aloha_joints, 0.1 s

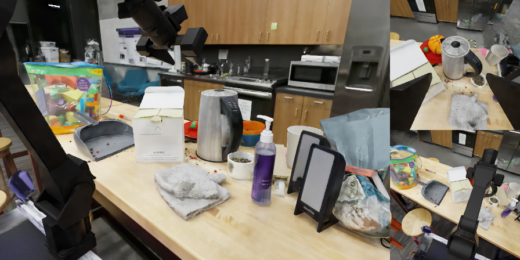R joints -1 73 82 -50 1 1, 355 -8 323, 76 -3 -65, -4 -100 1, 86. Camera -163 -399 362, 78 54 -33, 57 -82 -1
[-0.015, 1.272, 1.440, -0.874, 0.021, 0.009, 1.00]

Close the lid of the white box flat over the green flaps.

[-0.005, 1.306, 1.466, -0.870, 0.004, 0.069, 0.55]
